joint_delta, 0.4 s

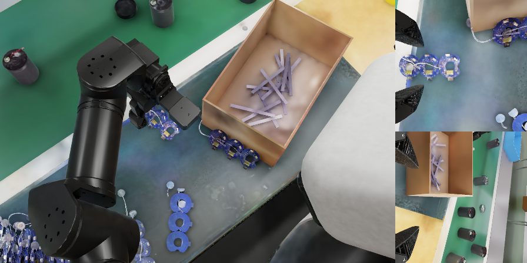R joints 33 -7 -60 -139 -2 43 78, 261 -446 222, 75 31 -58, 37 -93 -2, 92. L joints -58 11 -65 -54 -47 -41 -78, 481 28 36, 0 -1 -100, -16 99 -1, 64. Camera 130 169 958, 26 -20 -95, -60 -80 0

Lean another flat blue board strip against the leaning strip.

L500493493520487496521500
